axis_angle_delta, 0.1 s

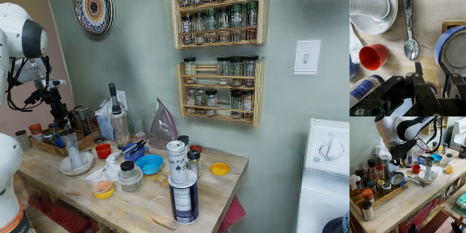R 428 407 170, 1 -37 -93, 1 93 -37, 26. Camera -70 -600 526, 77 53 -36, 54 -84 -9

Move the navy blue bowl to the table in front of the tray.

position: 1.0 2.2 -0.3; rotation: -0.86 0.09 -0.50 2.0; gripper: 2.6
